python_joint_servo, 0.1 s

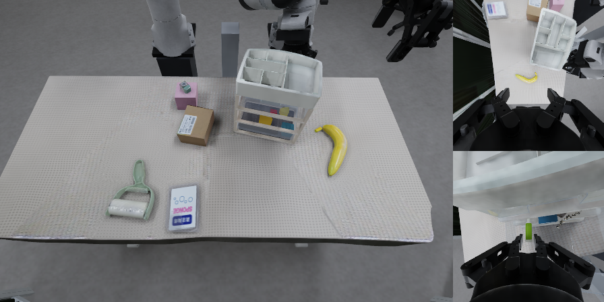R joints 12 19 49 -137 -76 148 101, 273 203 100, 42 11 -90, -33 -91 -26, 27. L joints -1 -14 2 -119 0 105 47, 485 258 395, 0 0 -100, -100 3 0, 85. Camera 841 -27 659, -45 0 -89, 0 100 0
right.servo_j([0.211, 0.329, 0.848, -2.399, -1.322, 2.582, 1.769])
right.gripper.move(0.027)
left.servo_j([-0.014, -0.242, 0.027, -2.075, 0.004, 1.837, 0.824])
left.gripper.move(0.085)

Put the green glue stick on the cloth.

right.servo_j([0.211, 0.329, 0.848, -2.399, -1.322, 2.581, 1.769])
right.gripper.move(0.025)
